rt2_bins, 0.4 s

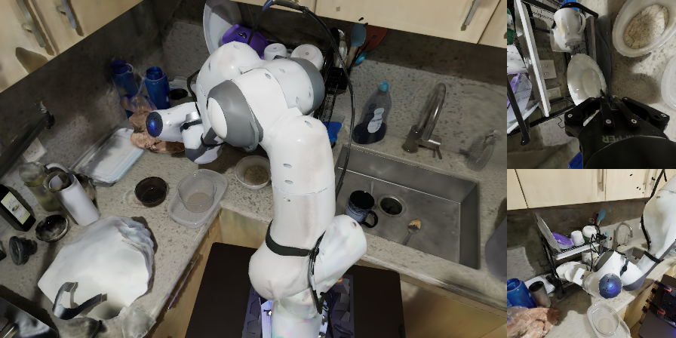R 533 329 176, 69 -30 -66, -60 26 -75, 8. Camera -328 55 997, 65 11 -75, 16 -99 -1

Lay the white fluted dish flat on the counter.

0 96 113 126 130 130 126 255
